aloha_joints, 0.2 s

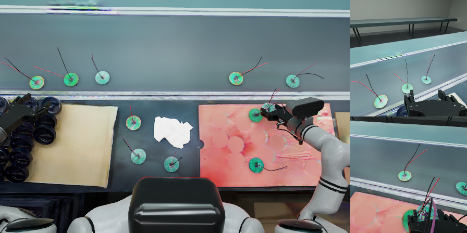R joints -4 97 -66 -100 -124 -79 150, 354 -389 71, 56 15 -81, 26 -97 0, 55. L joints 4 -98 31 95 102 98 -128, 333 421 193, 76 -31 -57, -37 -93 1, 64. Camera 149 0 863, 21 -3 -98, 1 -100 3
[0.069, -1.711, 0.541, 1.665, 1.783, 1.708, -2.235, 1.00, -0.062, 1.699, -1.158, -1.745, -2.172, -1.373, 2.622, 0.86]

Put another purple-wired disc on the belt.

[0.069, -1.711, 0.541, 1.665, 1.783, 1.708, -2.235, 1.00, 0.015, 1.690, -1.171, -1.656, -2.197, -1.345, 2.615, 0.50]
